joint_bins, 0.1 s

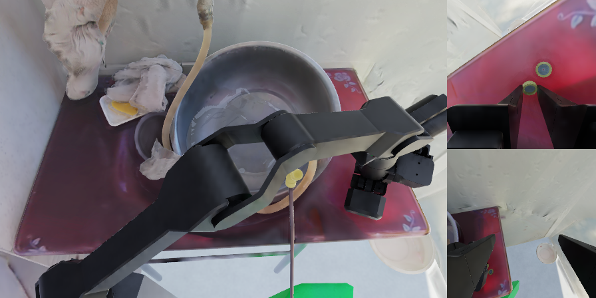R joints 0 68 74 -44 1 0, 348 -314 301, 78 -1 -62, -1 -100 1, 86. L joints -54 144 122 -44 0 48, 339 -156 18, 23 -32 -92, -94 16 -29, 17. Camera 19 89 533, 53 11 -84, 20 -98 0

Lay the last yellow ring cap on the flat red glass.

128 128 128 128 128 128 255 128 128 128 128 128 128 96
